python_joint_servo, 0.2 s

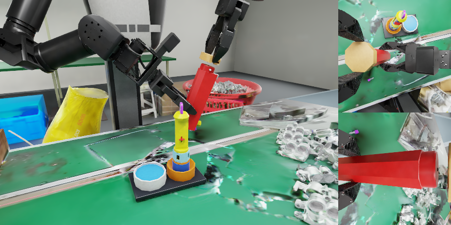R joints -20 -29 54 -126 -23 60 16, 293 111 144, 16 72 -68, 96 -28 -7, 47. L joints -76 64 -73 -136 17 56 -80, 321 155 305, -19 -28 -94, -95 28 10, 58. Camera 835 -222 366, -85 39 -34, 42 91 -2
right.servo_j([-0.341, -0.499, 0.948, -2.207, -0.407, 1.055, 0.286])
right.gripper.move(0.047)
left.servo_j([-1.320, 1.116, -1.275, -2.371, 0.303, 0.980, -1.397])
left.gripper.move(0.058)

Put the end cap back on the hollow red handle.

right.gripper.move(0.031)
left.servo_j([-1.312, 1.122, -1.285, -2.388, 0.288, 0.987, -1.383])
left.gripper.move(0.042)
